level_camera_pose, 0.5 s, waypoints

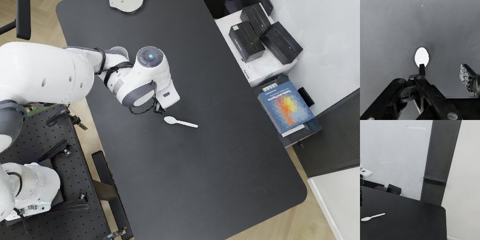R -47 977 382, 6 100 0, 22 -1 97, 52. Camera 1103, 1 95 31, 100 -1 0
R488744345506600500522499597052

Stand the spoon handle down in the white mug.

R496749336525597494521500598051
